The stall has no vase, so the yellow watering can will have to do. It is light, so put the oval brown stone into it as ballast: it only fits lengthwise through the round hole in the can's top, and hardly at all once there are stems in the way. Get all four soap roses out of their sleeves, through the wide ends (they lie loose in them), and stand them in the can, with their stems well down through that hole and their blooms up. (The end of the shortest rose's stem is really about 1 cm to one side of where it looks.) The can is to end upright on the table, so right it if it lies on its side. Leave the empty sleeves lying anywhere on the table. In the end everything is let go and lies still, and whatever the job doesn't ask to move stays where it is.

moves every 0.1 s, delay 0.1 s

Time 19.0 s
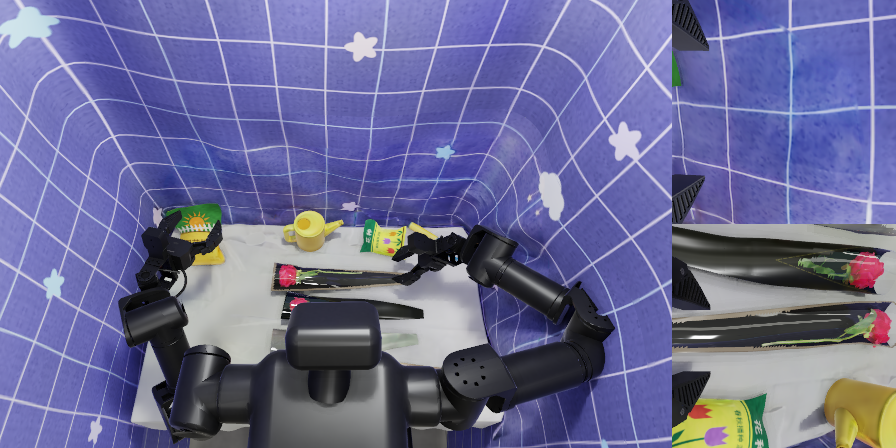C560 R549792378445583505505497600059e628705304 L413743401525526593597501474108e419771278

R509502499499497497500
R507501500500498498500
R506501499499497498500
R507501499499497498500
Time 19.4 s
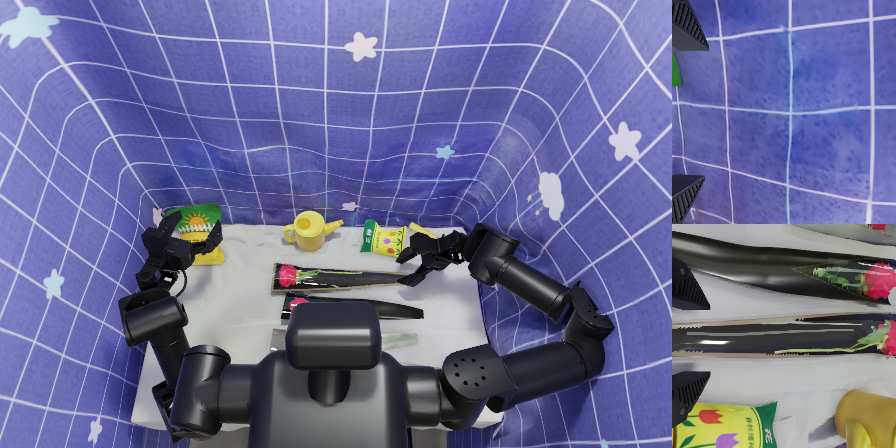C560 R552793377447585502501498600059e628705305 L413743401525526593597501474108e419771278

R506501500499498498500
R506501500
R503500501
hold
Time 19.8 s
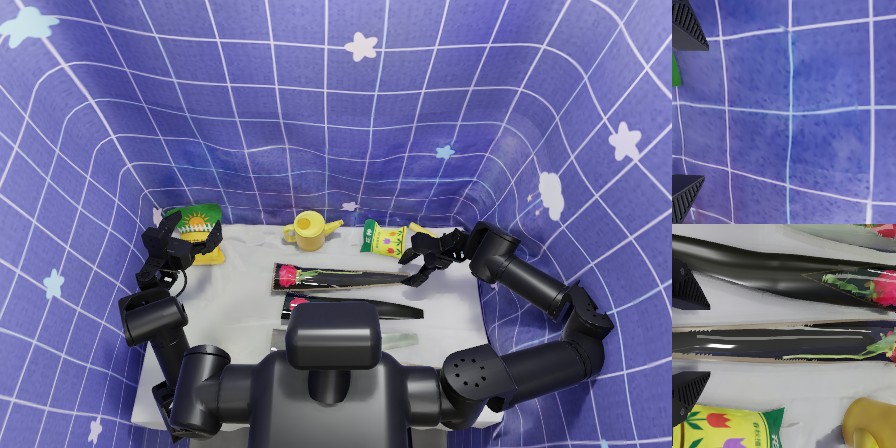C560 R554794376449586498497500600059e627705305 L413743401525526593597501474108e419771278

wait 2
R495509501
R490518501
R490516498
R492514498
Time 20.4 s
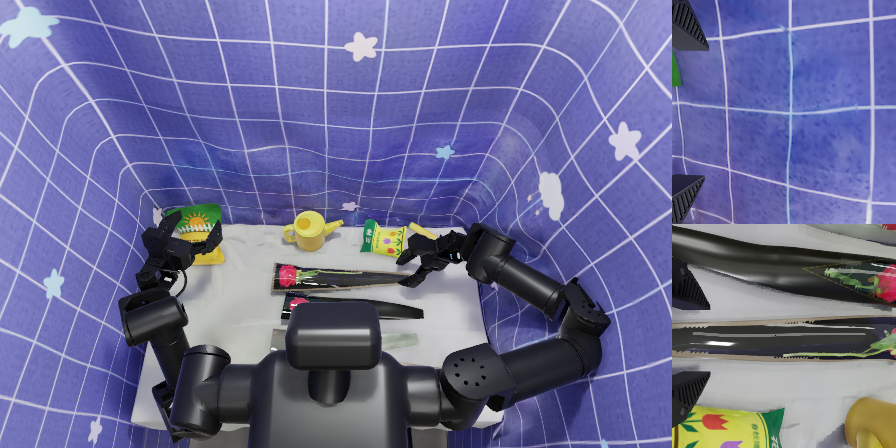C560 R552798376450586499498500600059e626706307 L413743401525526593597501474108e419771278

R492514500
R492514499
R493512499
R496507500
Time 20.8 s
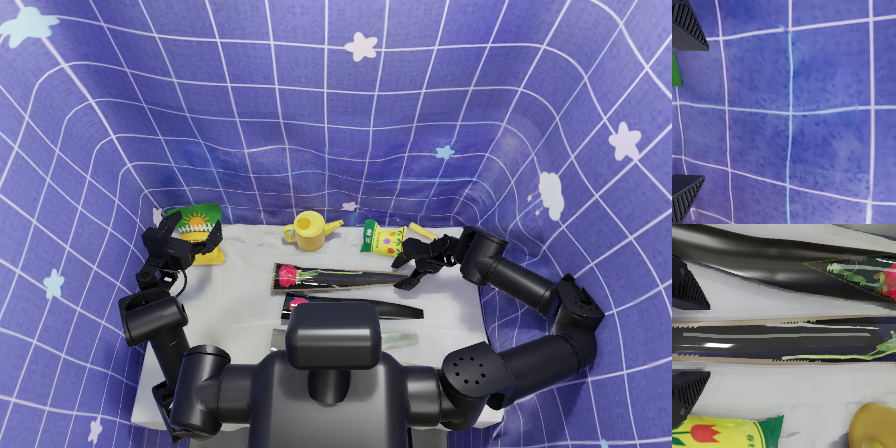C560 R549802376450586499498500600059e625708309 L413743401525526593597501474108e419771278

R496506499
R496506500
R495508499
R496508499
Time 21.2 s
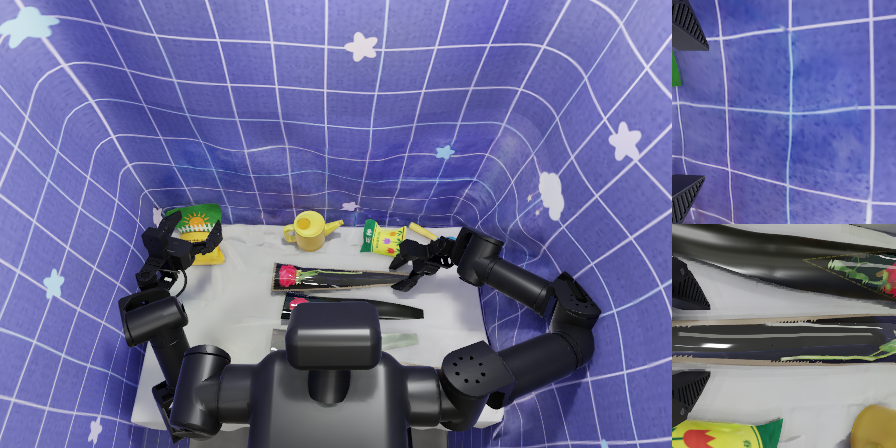C560 R548805376450586499498500600059e624709311 L413743401525526593597501474108e419771278

R496508499
R497505500
R498502499500499500460
R499501500500499500460
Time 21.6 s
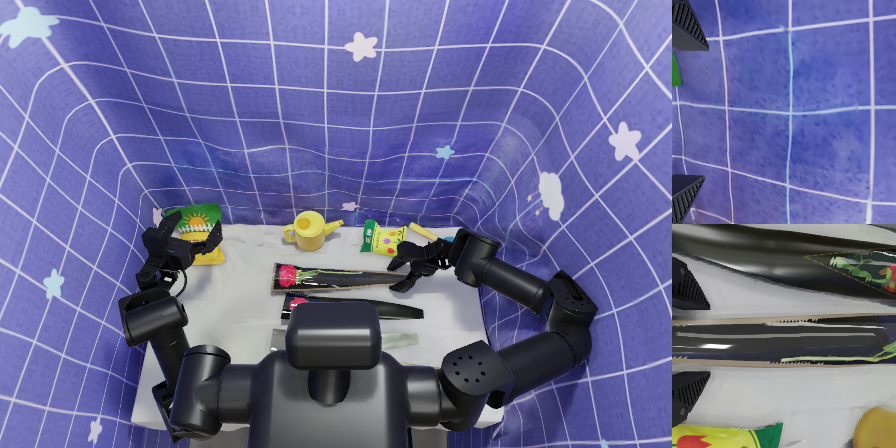C560 R547807376450586499497500600055e623710312 L413743401525526593597501474108e419771278

R500502500500500500460
R501503499500500499460
R501503499500500499460
R501503500500501499460
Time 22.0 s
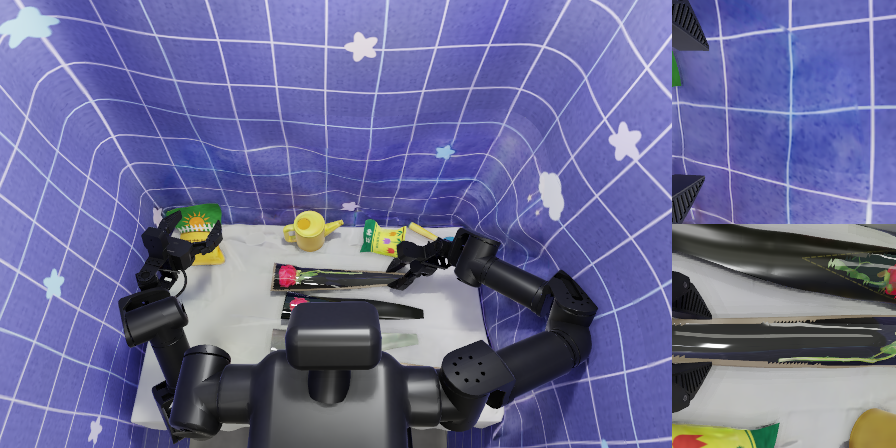C560 R546806376449586498496500600041e623710312 L413743401525526593597501474108e419771278

R501503500
R501503499
R501503499
R501503499
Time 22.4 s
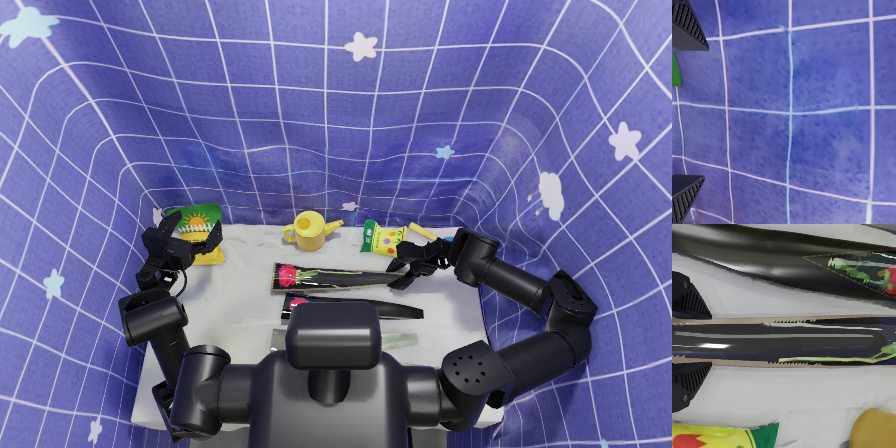C560 R546806376450586499496499600041e623710312 L413743401525526593597501474108e419771278

R502503499
R502503499
R501503499
R501503499
R501503499
R501503499
R502503499
R502503499
R501503499
R492491506499501496490
R483479512499502492490
R469464517501500490490
R461456519502499489490
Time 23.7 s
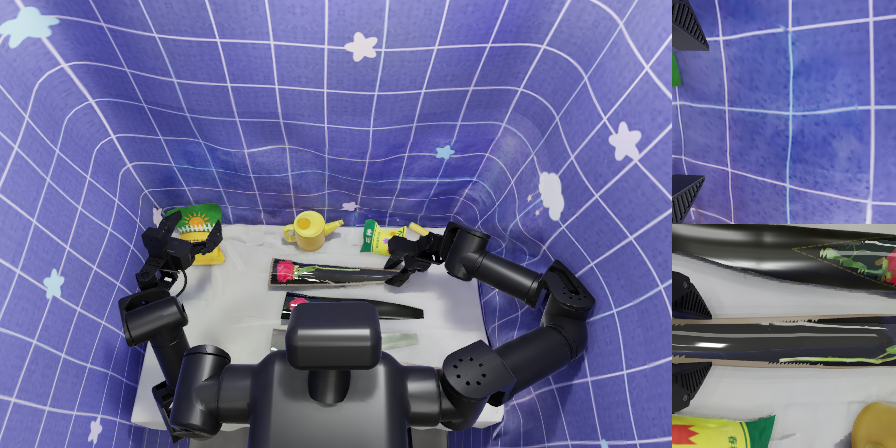C560 R543802379458591498499502600041e620708317 L413743401525526593597501474108e419771278

R458452517502498488490
R459451515501498487490
R465447512501498486490
R471443510502497485490e452468539
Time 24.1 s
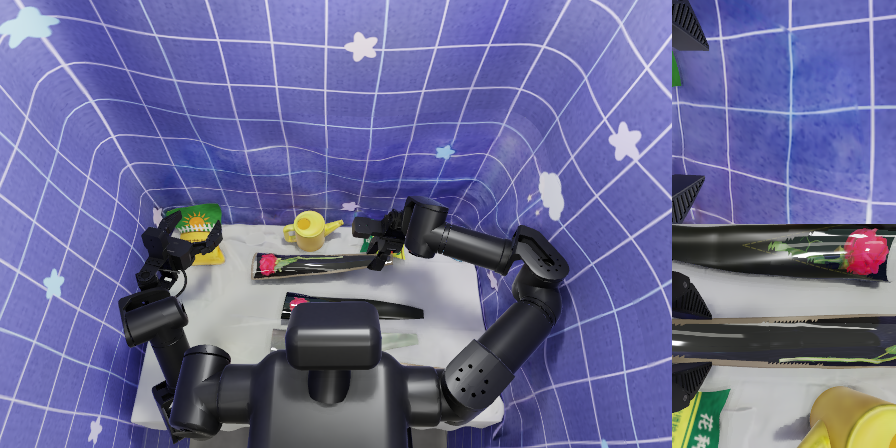C560 R529784384476597498499502600041e606701334 L413743401525526593597501474108e419771278

R475441509502497484490e448460533
R475442508502497483490
R480443509503497483490
R485443509503498483490
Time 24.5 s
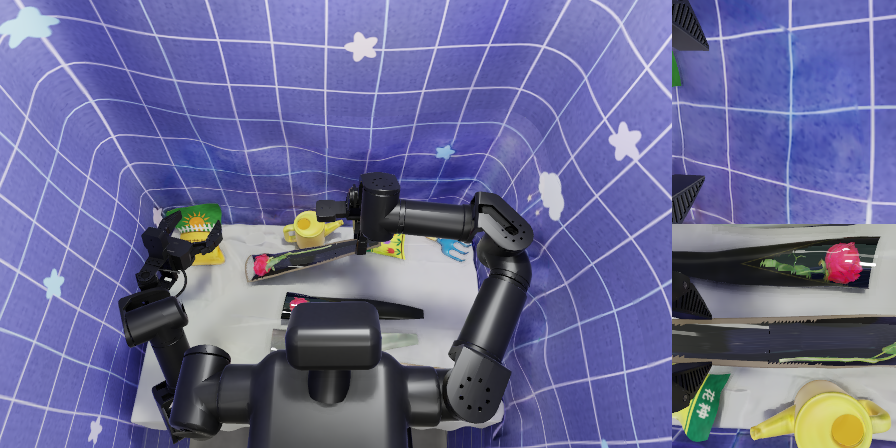C560 R520765385497600498496502600041e587687346 L413743401525526593597501474108e419771278

R505449508502499488490
R521455507503499492490
R533471505502501497490
R534483502e528482482
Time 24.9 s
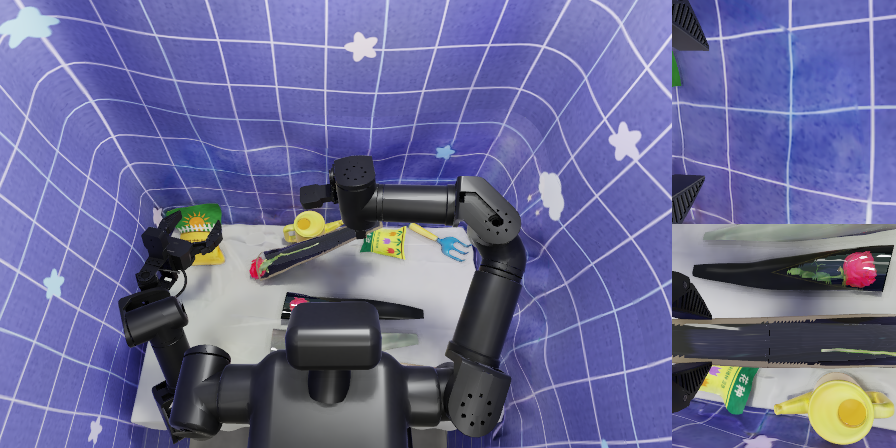C560 R522743387515599500493501600041e576666344 L413743401525526593597501474108e419771278

R534490500500501502490e530487482
R533498499501501503490
R535507498501501504490
R535511496500501505490
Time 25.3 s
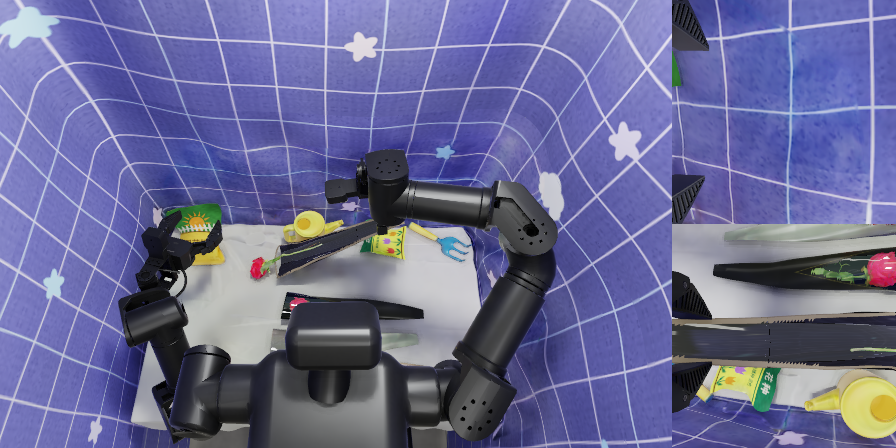C560 R535740388512599501494500600041e589663338 L413743401525526593597501474108e419771278

R522507498500501503490
R521509498500501504490
R526513498500500505490
R534517497499502506490
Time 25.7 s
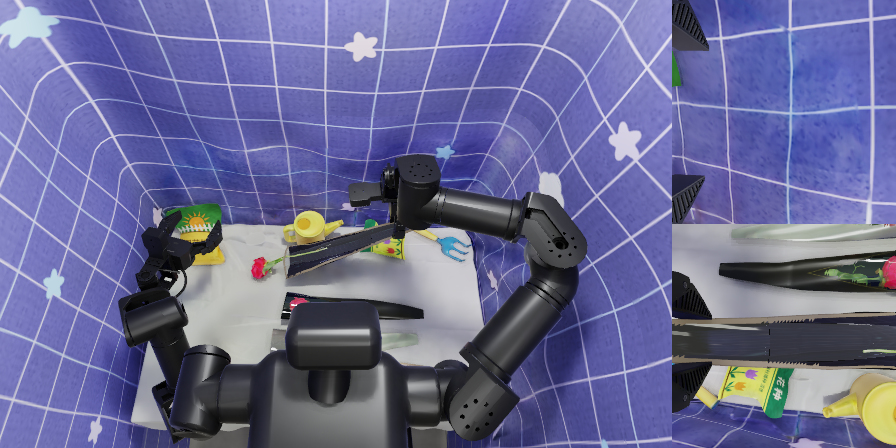C560 R546744387506600501494500600041e601667332 L413743401525526593597501474108e419771278

R522513497499501504490
R520517497500501504490
R522523497500501506490
R527528495499502507490
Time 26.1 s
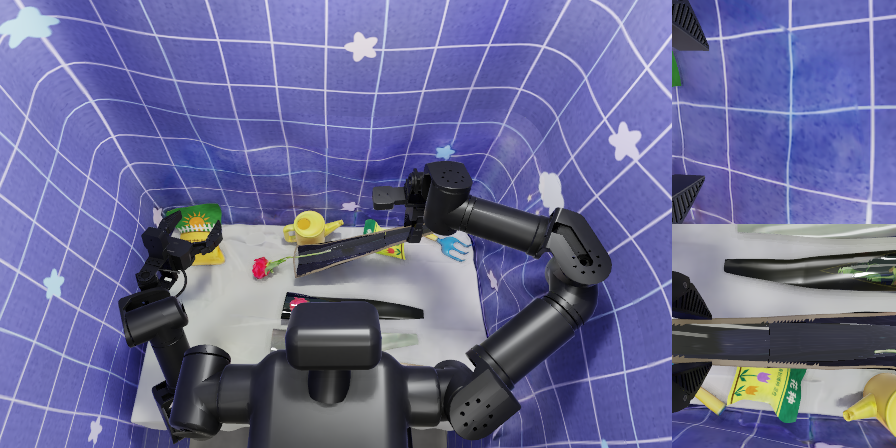C560 R556750387498600500495500600041e611673325 L413743401525526593597501474108e419771278

R518519496499501505490
R515521496499501505490
R517526498500501506490
R522532496499502507490
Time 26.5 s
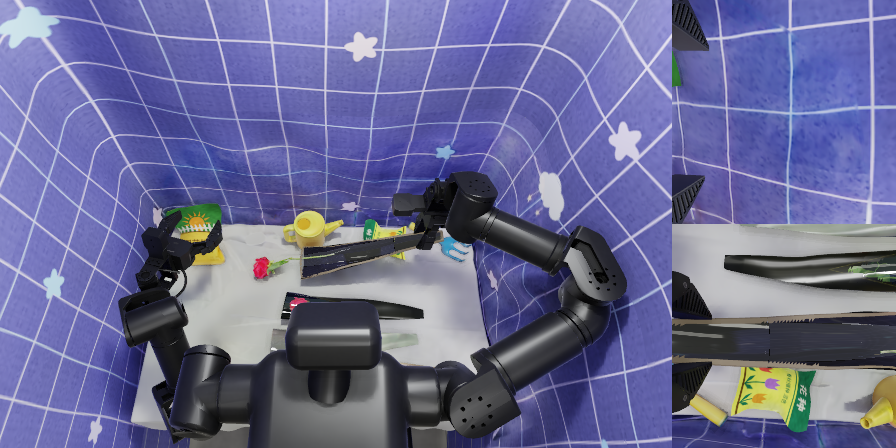C560 R563759386490600500496500600041e619680318 L413743401525526593597501474108e419771278

R515523497500501505490
R515523496500502506490e511519485
R516527497500501507490
R521532496499502508490
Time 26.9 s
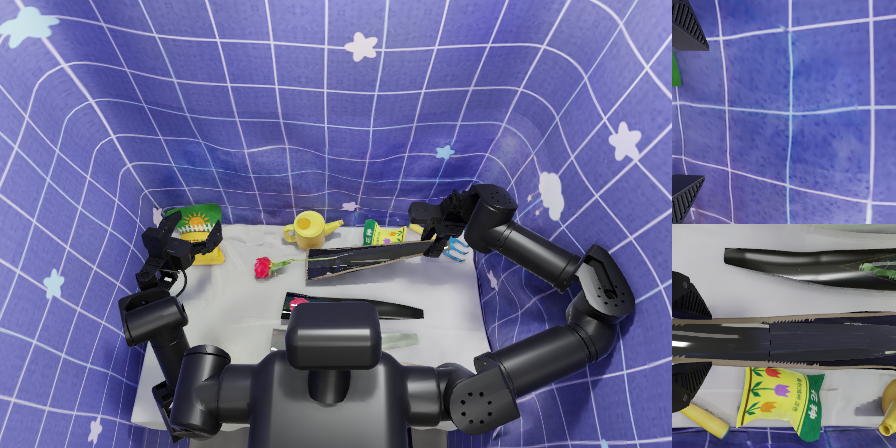C560 R570769385481598500497499600041e625687311 L413743401525526593597501474108e419771278

R514522497499501505490
R513524497499502505490
R511529498500501507490
R516534495499502507490
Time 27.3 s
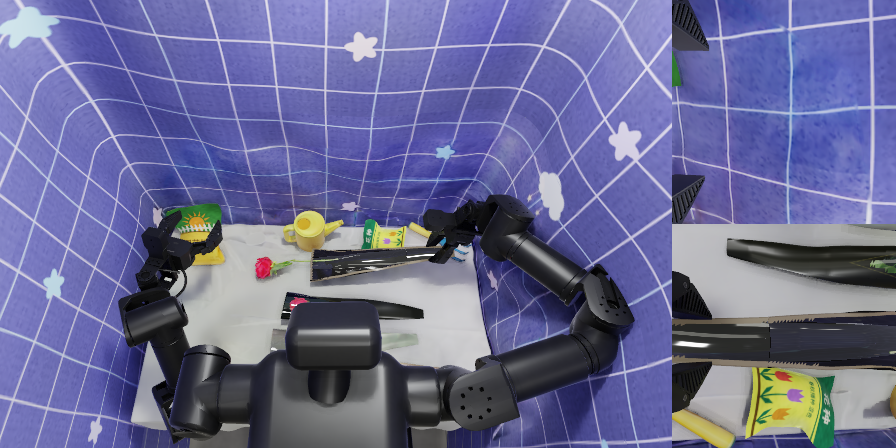C560 R575779385472596500498499600041e627693307 L413743401525526593597501474108e419771278

R513534495499502507490
R511534496499502508490
R510531495499501507490
R507520496499501503490
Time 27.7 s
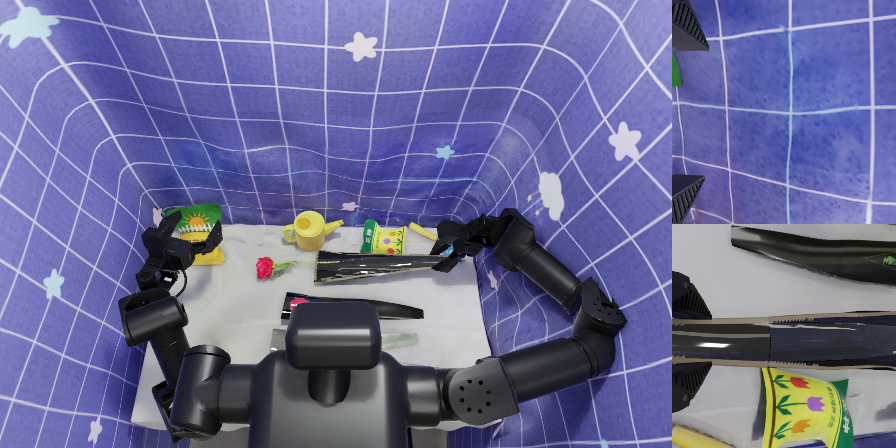C560 R580792384461592501499499600041e628697305 L413743401525526593597501474108e419771278

R503516498499501503490
R501515500500500504490
R505517498499500503490
R503513498
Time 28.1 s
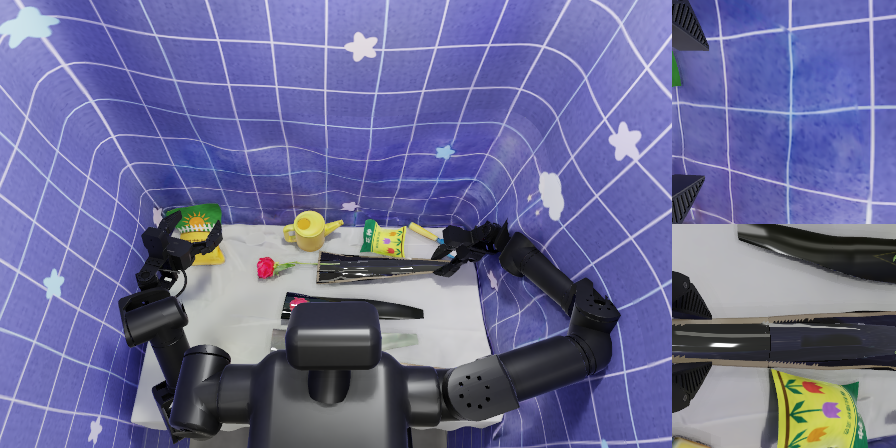C560 R582798383456590500499500600041e627699306 L413743401525526593597501474108e419771278

R502511499500501502490e499508500
R501509499e500508499
R502509498500501502490
R502507500
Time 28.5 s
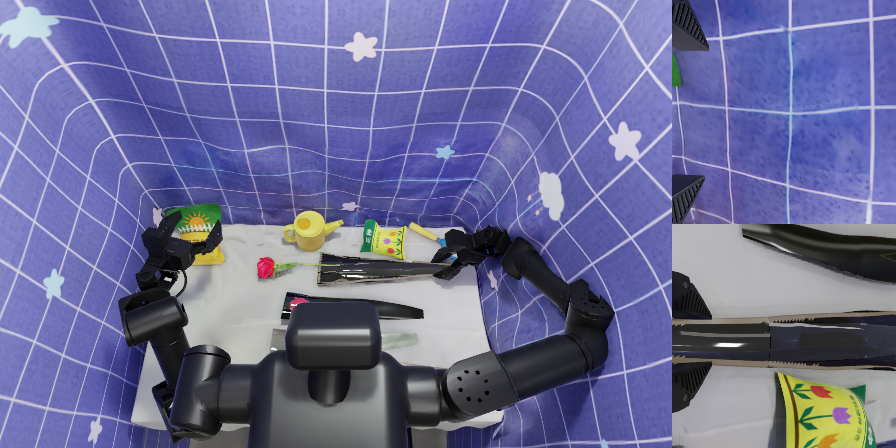C560 R582802383454589500500500600041e627701307 L413743401525526593597501474108e419771278

R502507500500500502490
R500506500
R501504500
hold
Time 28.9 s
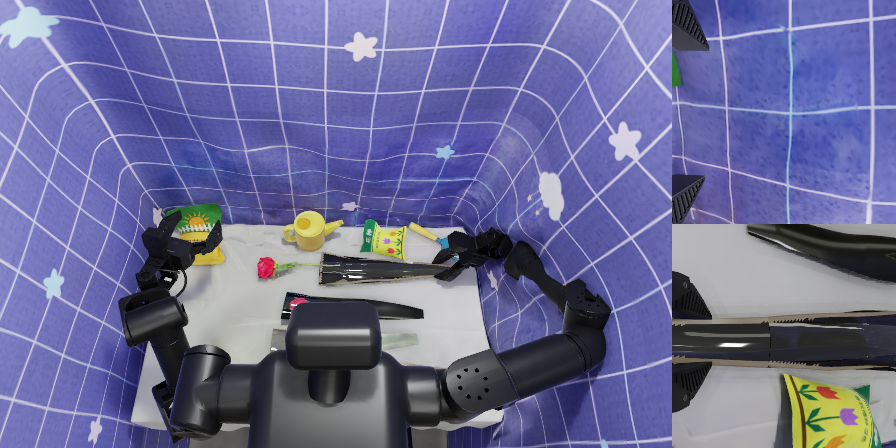C560 R584805383452588500500500600041e627703308 L413743401525526593597501474108e419771278

hold
hold
R499501500500501500520
R499501500500500500520
R499500499500500500517
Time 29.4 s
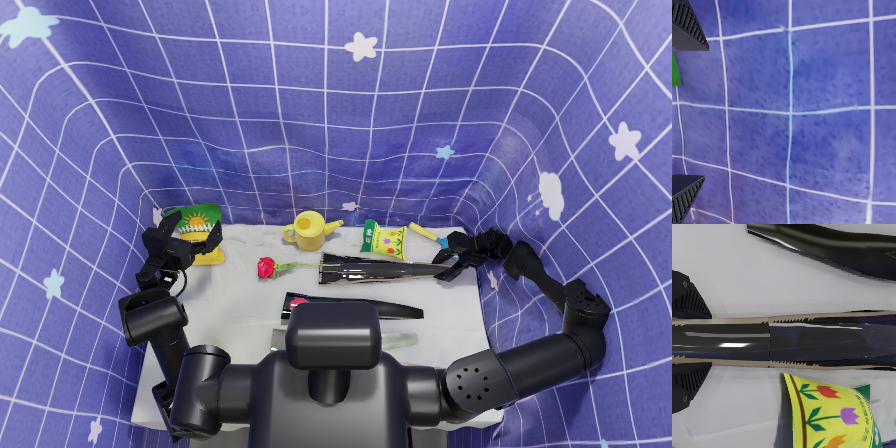C560 R583805383452588500500500600047e626703308 L413743401525526593597501474108e419771278

R500500500500500500508
hold
hold
hold
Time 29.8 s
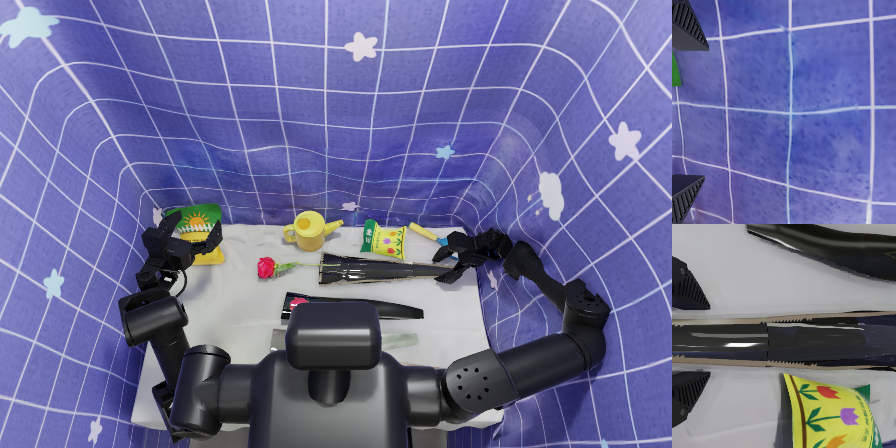C560 R583805383452588500500500600059e626703308 L413743401525526593597501474108e419771278

hold
R500486499
R500472499
R493470493
R484477482501501501500
R484484480
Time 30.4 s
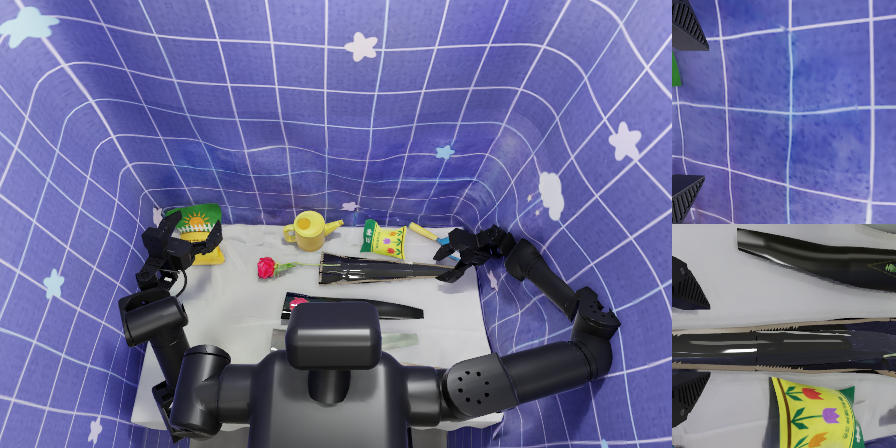C560 R581797379452588500501501600060e629700302 L413743401525526593597501474108e419771278

R484490480
R482495476501501501500
R481498474
R481499473
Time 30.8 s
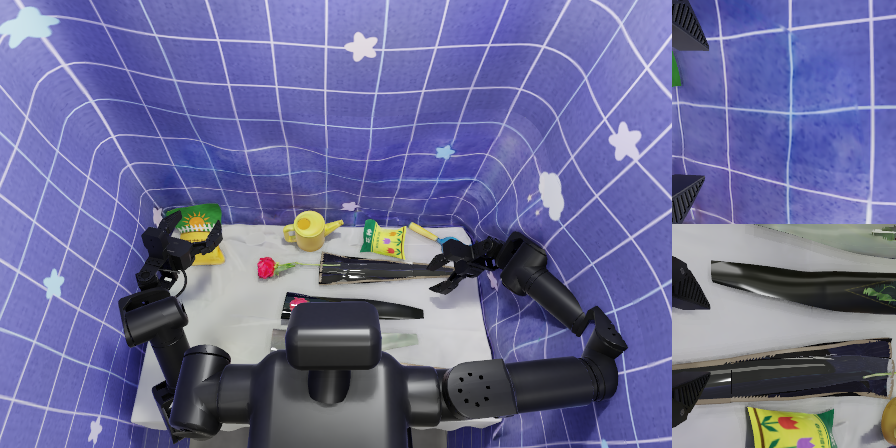C560 R574794369451587500502501600060e632700292 L413743401525526593597501474108e419771278

R480499472
R482498474500501501500
R489499484
R492500487
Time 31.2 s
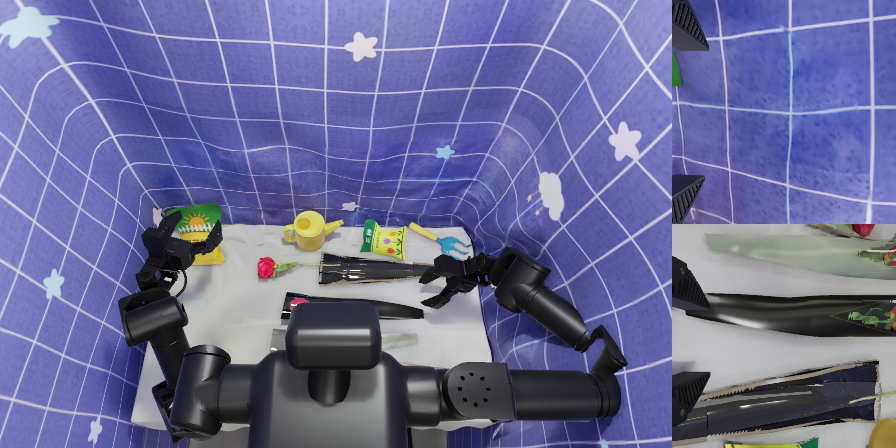C560 R567793359450587501502500600060e633700284 L413743401525526593597501474108e419771278

R492501486
R491501486
R493500489
R495500491
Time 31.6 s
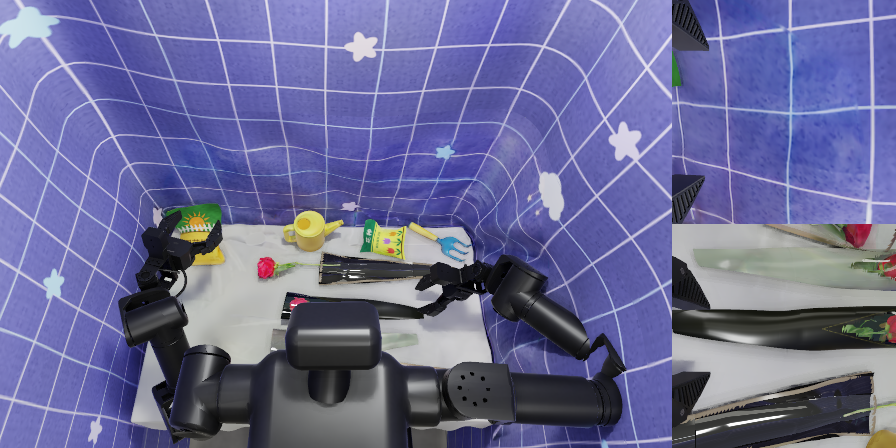C560 R564793354450587501503500600060e633700281 L413743401525526593597501474108e419771278

R496501493500501500500
R496501494
R496500493
R496500493
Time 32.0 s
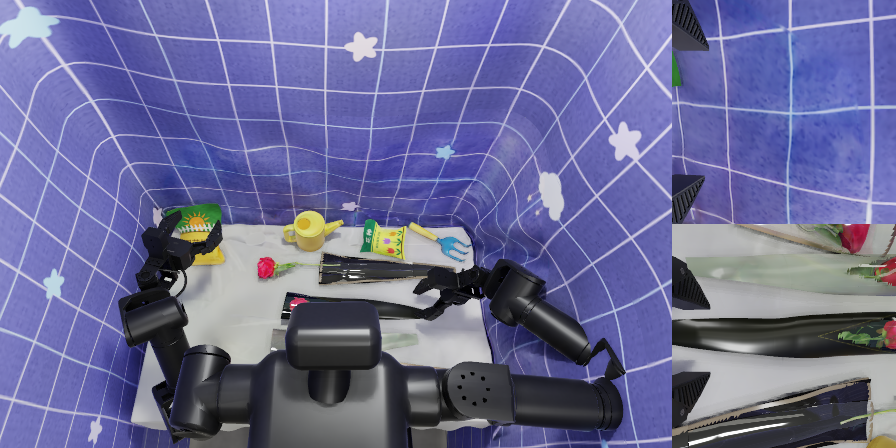C560 R562793351450587501503500600060e633700279 L413743401525526593597501474108e419771278

R497501495
R499501497
hold
hold
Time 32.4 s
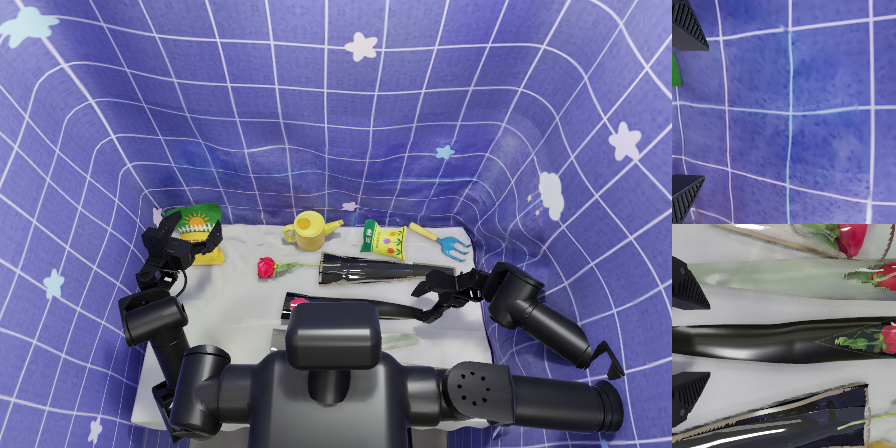C560 R561793349450587501503501600060e633701278 L413743401525526593597501474108e419771278

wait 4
R495511501500501500500
R490520501500502500500
R492516497
R493513497
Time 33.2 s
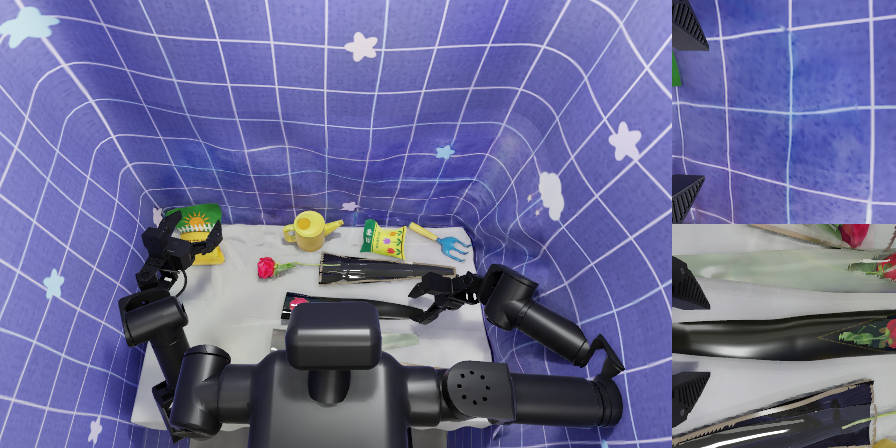C560 R559798349450587503505500600060e633701281 L413743401525526593597501474108e419771278

R492514500500501501500
R491513499
R494511499
R496506500
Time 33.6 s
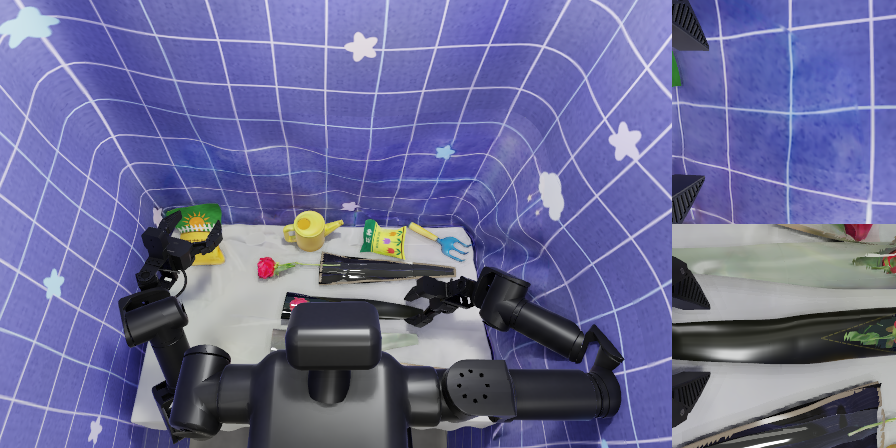C560 R557803349450587503507500600060e633701285 L413743401525526593597501474108e419771278

R496505500
R495505500
R495506500
R495506500
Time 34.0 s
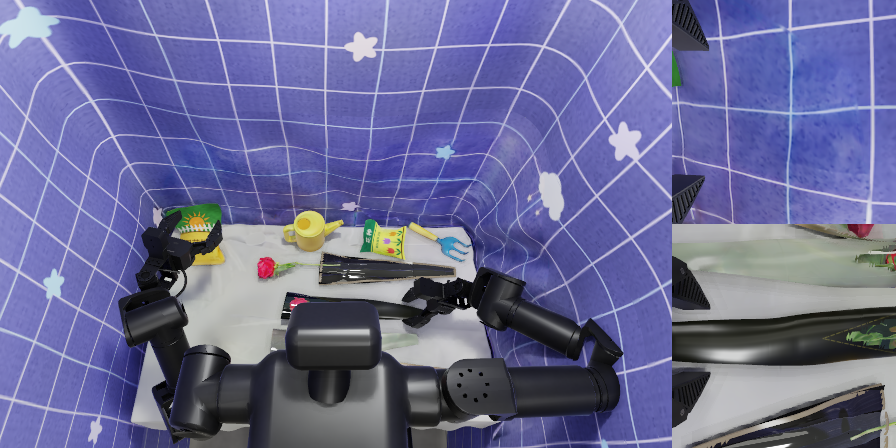C560 R555805349450587503506500600060e633702287 L413743401525526593597501474108e419771278

R495506500
R496504500
R498502500500500500460
R498500500500500500460
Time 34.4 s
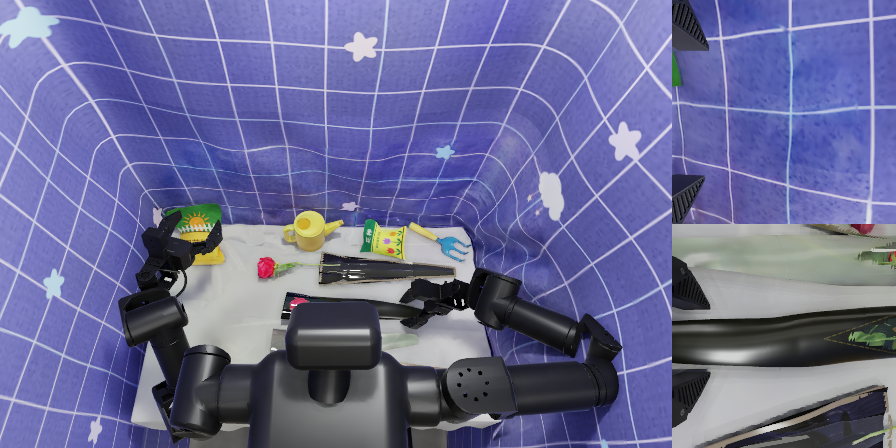C560 R554807349450586503506500600056e632702289 L413743401525526593597501474108e419771278

R500501499500500500460
R503501500500500499461
R503500500500500499461
R502501500500500499461
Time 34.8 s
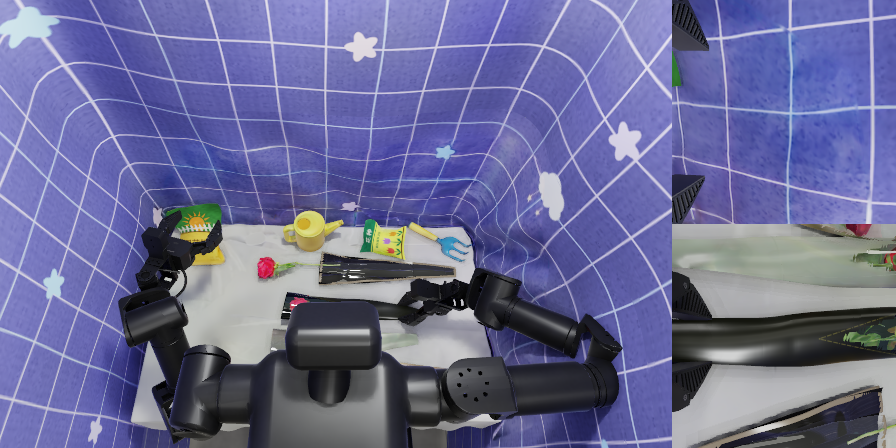C560 R553806349449586503506500600040e632702289 L413743401525526593597501474108e419771278

R502501500
hold
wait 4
R491492507499500497490
R481483513499500494490
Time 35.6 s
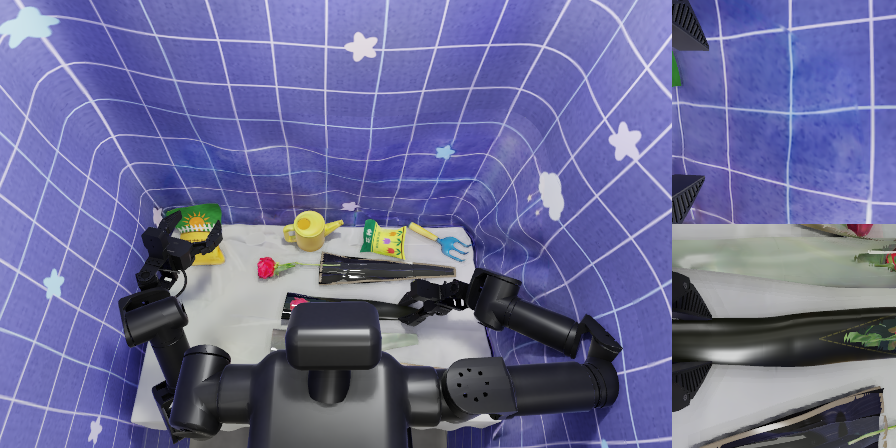C560 R553806349451587503506501600040e632702290 L413743401525526593597501474108e419771278

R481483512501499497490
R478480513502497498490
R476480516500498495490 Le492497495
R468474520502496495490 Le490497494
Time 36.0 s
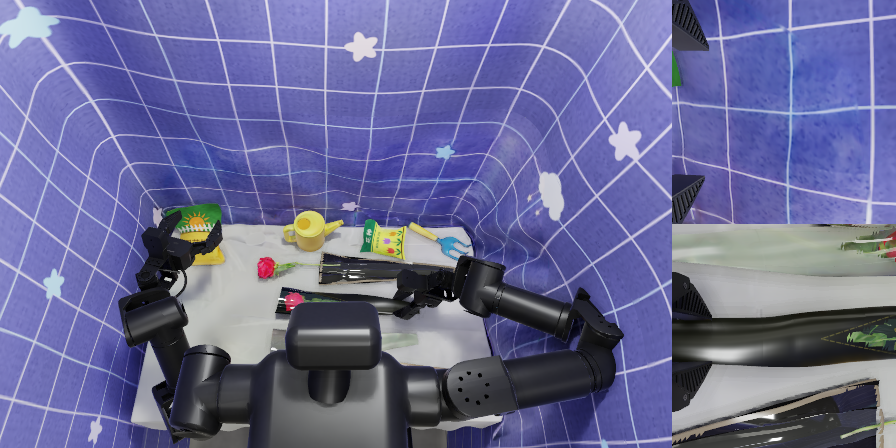C560 R548801353458591501507502600036e630700299 L413743401525526593597501474108e419771278

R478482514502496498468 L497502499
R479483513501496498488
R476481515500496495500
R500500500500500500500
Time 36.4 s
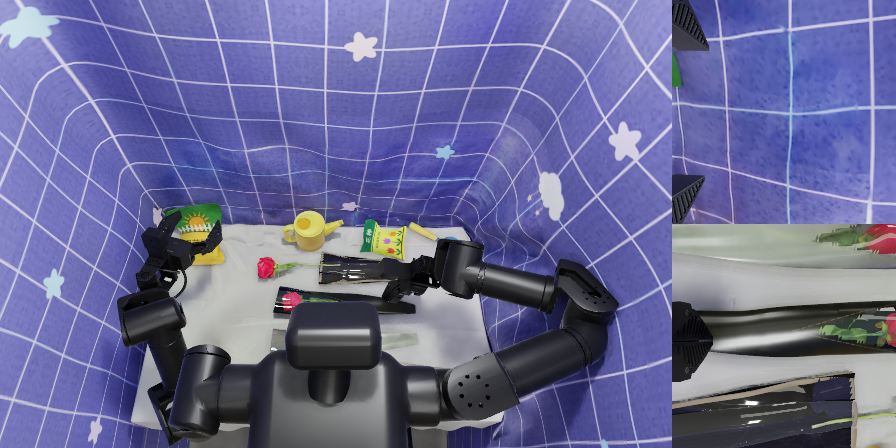C560 R540795358465594499503502600000e625697311 L413743401525526593597501474108e417771277

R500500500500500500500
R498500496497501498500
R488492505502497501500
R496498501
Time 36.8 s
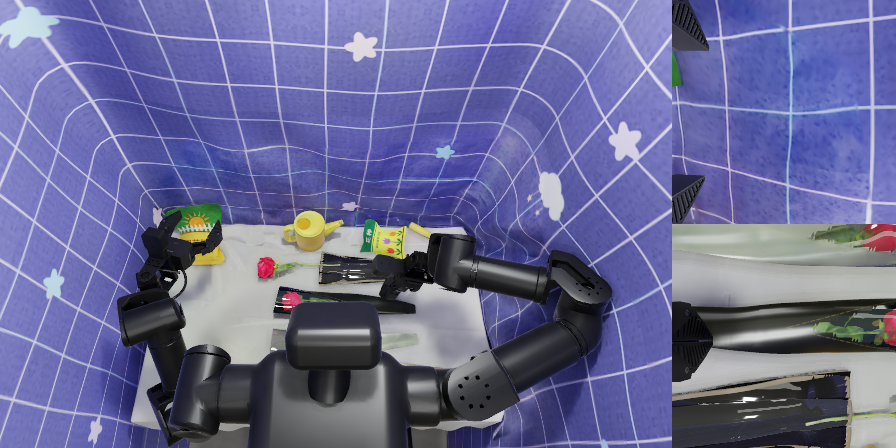C560 R539794359467594499502502600000e623696316 L413743401525526593597501474108e417771276

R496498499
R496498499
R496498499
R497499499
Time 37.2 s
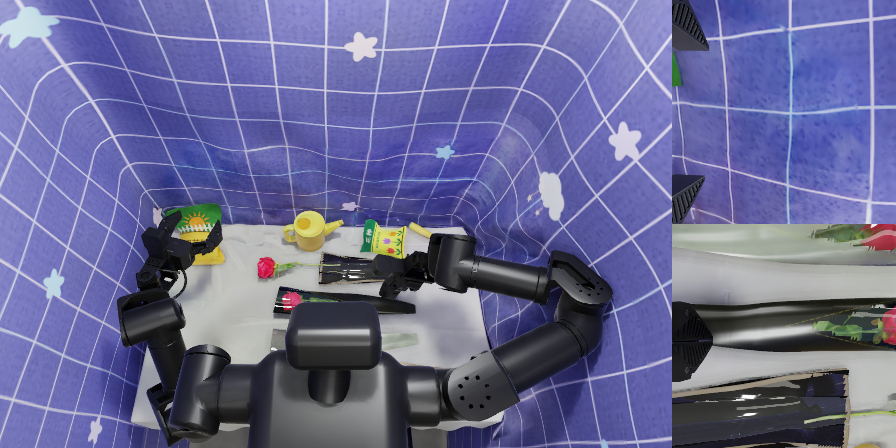C560 R539794360467594500502501600000e623696315 L413743401525526593597501474108e417771276

R498499500
hold
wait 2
R507500497500501502514
R515499495500501505514
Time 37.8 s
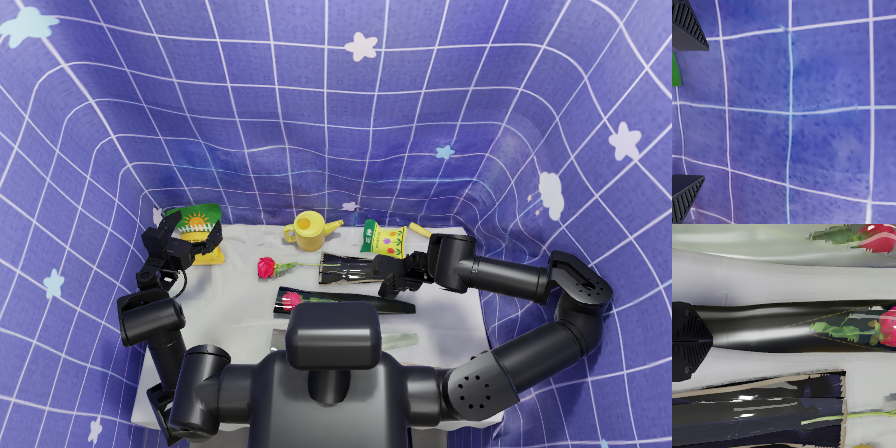C560 R538793359465594500502501600001e624697314 L413743401525526593597501474108e417771276

R523500492501502506536
R523501492501502506529
R519501491500502506519
R512501495500502503507
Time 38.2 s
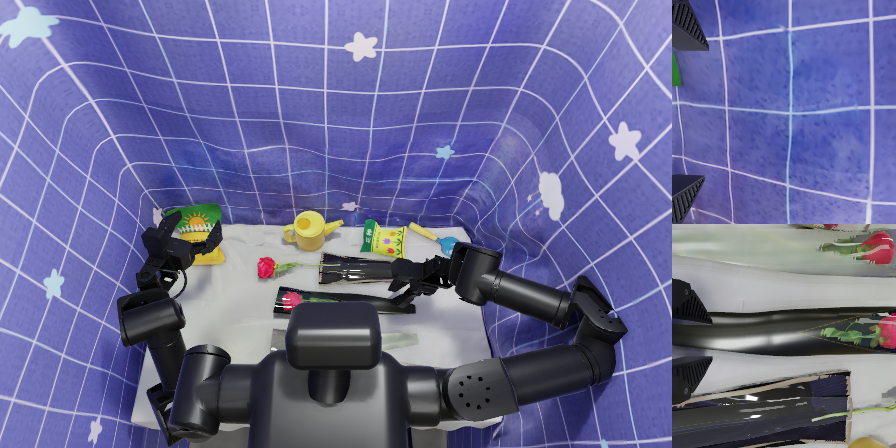C560 R546793357457590501503500600033e630698300 L413743401525526593597501474108e417771276

R511502496500502502526
R510501496500500503525
R511502495500501503518
R509502496500501502507
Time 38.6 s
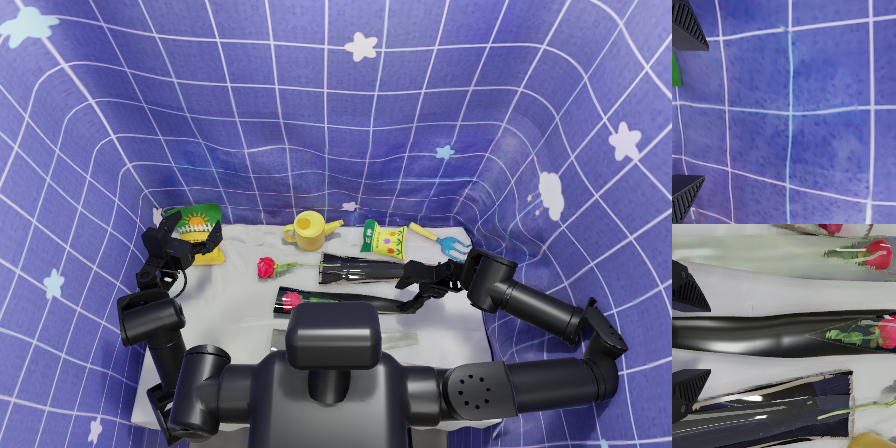C560 R550792356453588502504500600057e632700292 L413743401525526593597501474108e417771276

R508502496500501502500
R508501497
R508502496500501502500
R506501497
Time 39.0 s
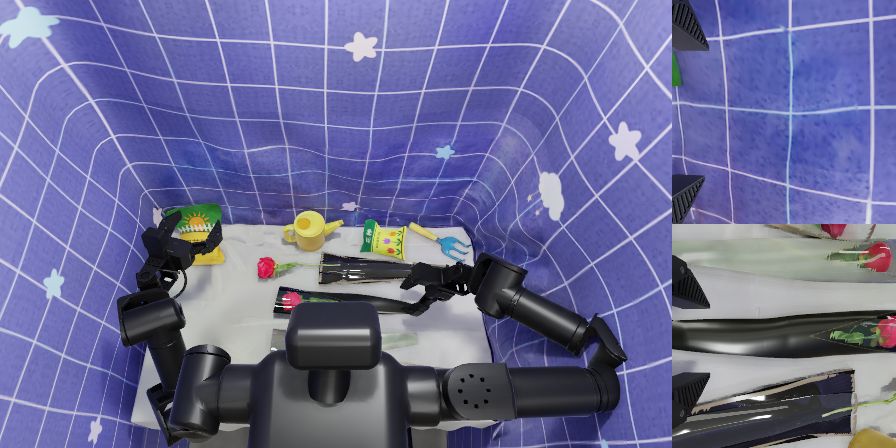C560 R553792355450587504505499600061e633700287 L413743401525526593597501474108e417771276

R505502498
R502501499
R501502499
hold
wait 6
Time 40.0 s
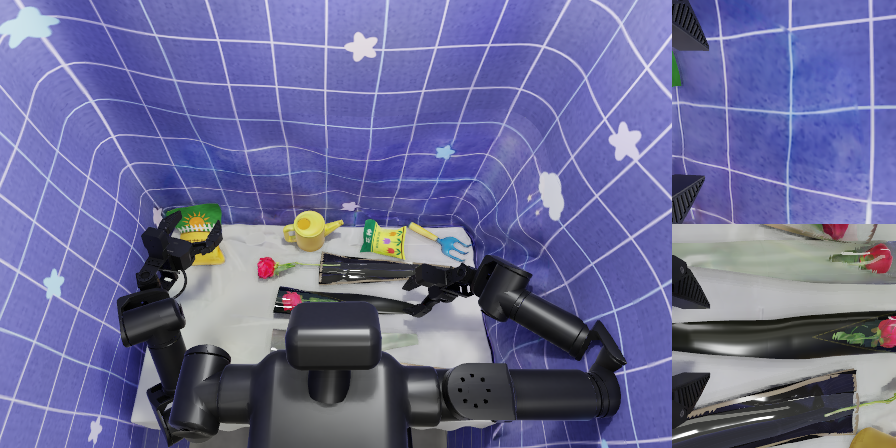C560 R554793354449586504506499600061e633700286 L413743401525526593597501474108e417771276

R496511499
R492521498
R494517496498500500500
R494514497
R493514500
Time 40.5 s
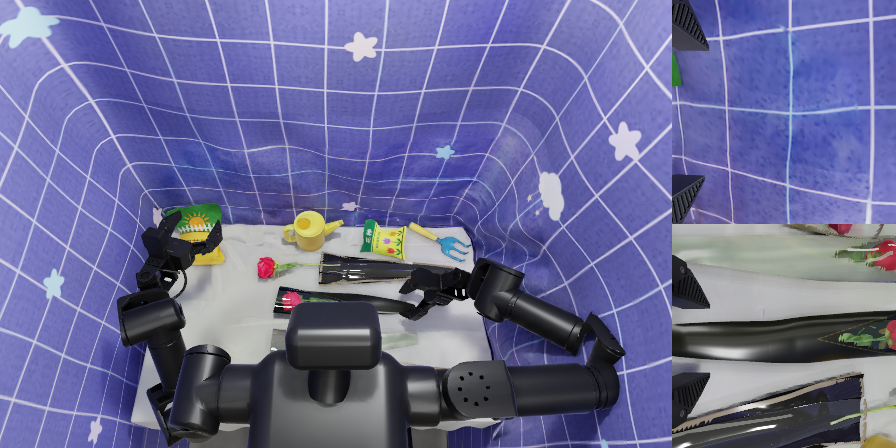C560 R552799354449586503506500600061e632701289 L413743401525526593597501474108e417771276

R493514498
R495511498
R497507499
R496505500
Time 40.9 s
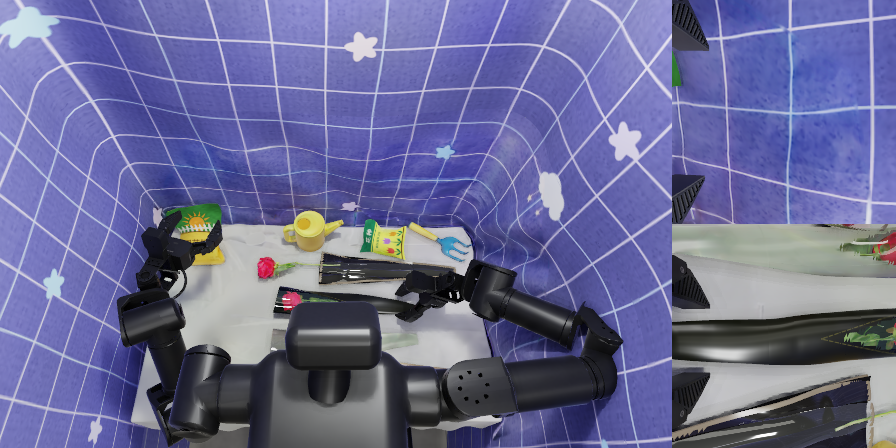C560 R550804353449586503506500600061e631701294 L413743401525526593597501474108e417771276

R496506500
R496506499
R496506499
R495506500
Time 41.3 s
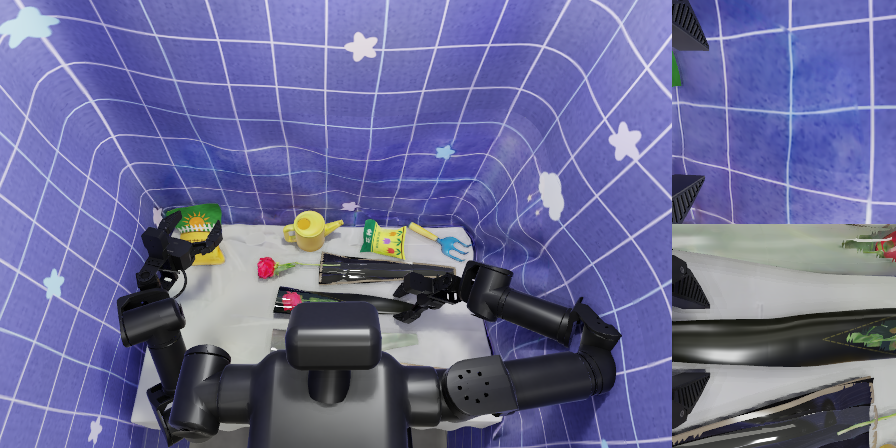C560 R549806353449586503506500600061e631702296 L413743401525526593597501474108e417771276

R497505500
R499502500500501500460
R500501500500501499460
R501502499500501499460
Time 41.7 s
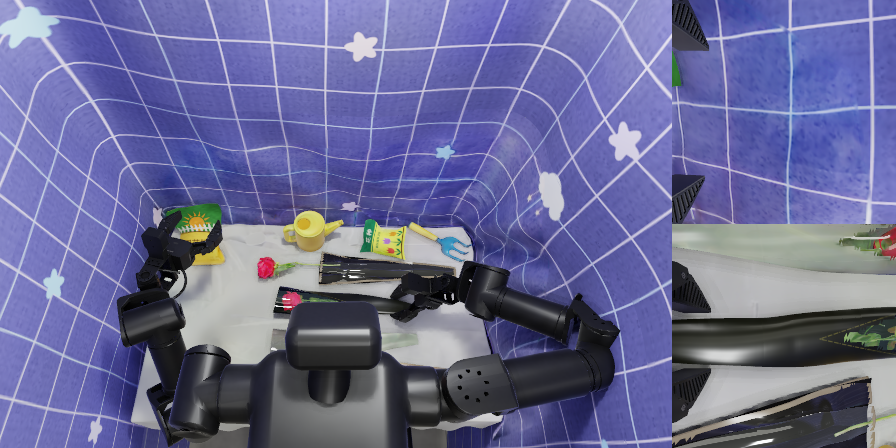C560 R547807354448586503506500600047e630702297 L413743401525526593597501474108e417771276

R504504500500501499460
R504504500499501499460
R504504499499501498460
R505504499
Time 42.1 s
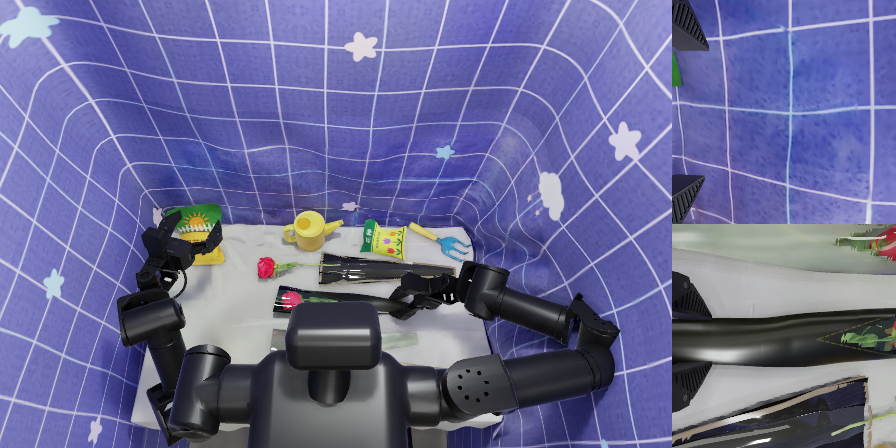C560 R546806354448585504507500600041e630702297 L413743401525526593597501474108e417771276

R504504499
R504504499
R504504499
R505504499
R505504499
R504504499
R504504499
R505504499
R505504499
R504504499
R504504499
R505504499
R500498501500500497490
R495492502499500495490
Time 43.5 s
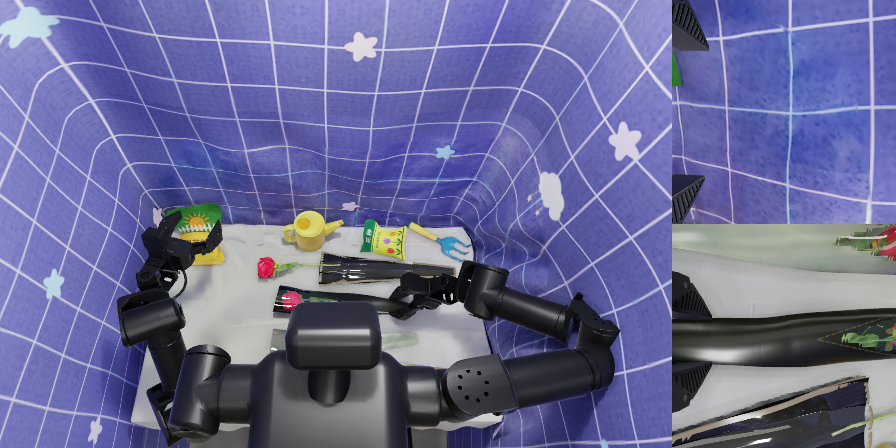C560 R547806354449586504507500600041e630702299 L413743401525526593597501474108e417771276

R486482506499499493490
R478473512501498493490
R475470517502496493490 Le493498496
R476472518501495493490 Le492497495
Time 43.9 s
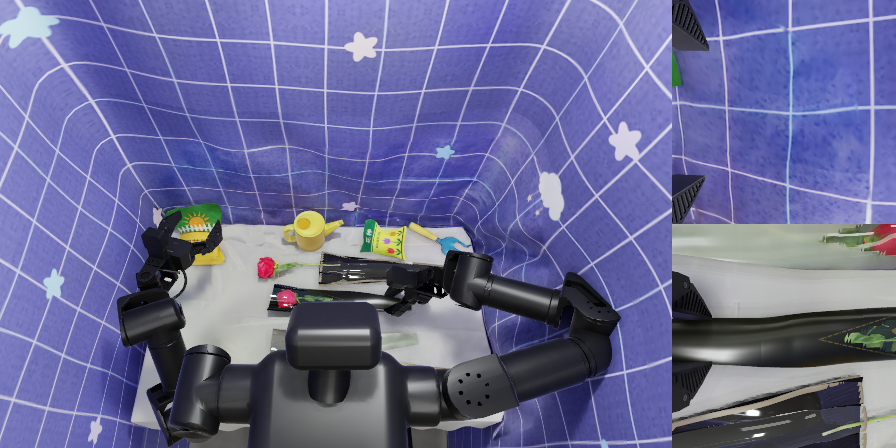C560 R541800355459591501506502600041e627699307 L413743401525526593597501474108e417771276

R476472520501495493490
R486482514502497496490
R487481514502497496490
R485477514500497493490
